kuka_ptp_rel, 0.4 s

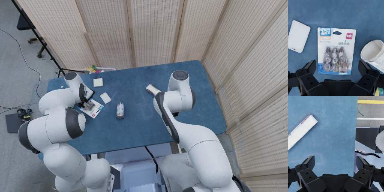R joints 1 -41 1 -154 0 112 44, 324 -241 296, -3 -2 -100, -100 -5 3, 85. L joints 11 10 -2 -133 2 143 87, 514 334 117, 0 1 -100, -83 56 1, 85. Camera -83 -47 1224, 48 -3 -88, -9 -100 -1

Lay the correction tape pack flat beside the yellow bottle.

L: PTP_REL {A1 0.09, A2 0.03, A3 -0.15, A4 -0.02, A5 0.03, A6 0.04, A7 -0.07}
L: GRIP(85.0)
